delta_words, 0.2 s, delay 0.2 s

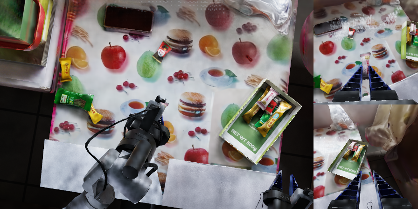R 382 940 -169, 29 59 76, 94 0 -35, 33. L 2 935 12, 31 79 53, 89 -5 -45, 17. Camera 1084, 0 100 4, 100 0 0

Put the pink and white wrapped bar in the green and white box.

R right 0 open 1 L right 54 up 4 near 19 tipaway 2 cw 6 tipright 2 close 16
